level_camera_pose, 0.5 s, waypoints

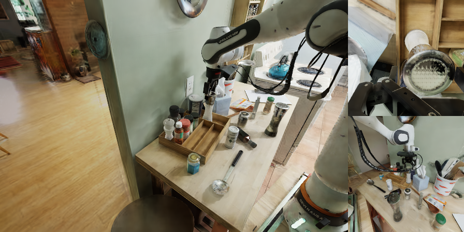R 202 446 844, 0 100 0, -55 0 -84, 82. Camera 629, 0 57 82, 100 0 0
R551612461500600500445500416082

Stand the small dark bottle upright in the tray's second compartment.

R555582458500600500446500416056
